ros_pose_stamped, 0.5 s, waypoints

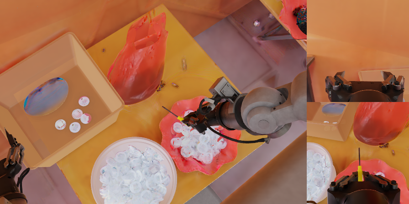R 319 -225 138, 46 28 -85, 26 -95 -17, 11. L 542 199 271, 96 -14 -25, -14 -99 2, 88. Camera 125 36 1138, 27 -21 -94, -62 -78 0
right_pose: {position: {x: 0.3188, y: -0.2249, z: 0.1384}, orientation: {x: -0.955, y: -0.106, z: -0.251, w: 0.116}}
right_gripper: {position: 0.0106}
left_pose: {position: {x: 0.5420, y: 0.1994, z: 0.2706}, orientation: {x: 0.790, y: -0.050, z: 0.609, w: 0.052}}
left_gripper: {position: 0.0878}

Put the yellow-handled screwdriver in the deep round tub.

right_pose: {position: {x: 0.2966, y: -0.0819, z: 0.1247}, orientation: {x: -0.945, y: -0.119, z: -0.246, w: 0.180}}
right_gripper: {position: 0.0000}
